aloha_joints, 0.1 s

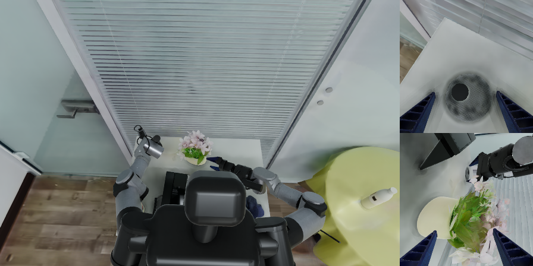R joints -40 -57 61 -94 16 -14 -113, 434 -33 138, 38 85 -35, 15 32 94, 75. L joints -56 31 -39 -39 26 51 34, 589 347 12, 50 29 -82, 50 -87 0, 84. Camera -124 15 1278, 55 1 -83, 3 -100 1
[-0.985, 0.547, -0.677, -0.673, 0.458, 0.886, 0.586, 0.81, -0.698, -0.990, 1.068, -1.642, 0.285, -0.248, -1.967, 0.73]

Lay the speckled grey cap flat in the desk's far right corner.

[-0.985, 0.544, -0.675, -0.672, 0.460, 0.884, 0.587, 0.78, -0.698, -0.990, 1.068, -1.642, 0.285, -0.248, -1.967, 0.73]
